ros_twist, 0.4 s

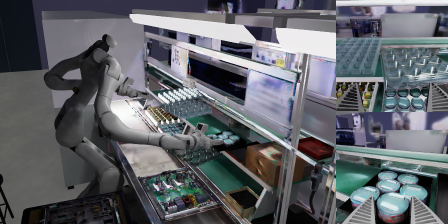R 509 -425 225, 86 42 -29, 44 -90 0, 62. L 345 262 304, 94 1 -34, 1 -100 0, 119. Camera -308 -1707 937, 36 87 -34, 93 -38 0

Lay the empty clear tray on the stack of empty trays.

right_twist: {linear: {x: -0.152, y: 0.006, z: 0.025}, angular: {x: -0.01, y: 0.01, z: 0.15}}
right_gripper: {position: 0.068}
left_twist: {linear: {x: 0.046, y: -0.214, z: -0.133}, angular: {x: -0.01, y: -0.02, z: -0.20}}
left_gripper: {position: 0.090}
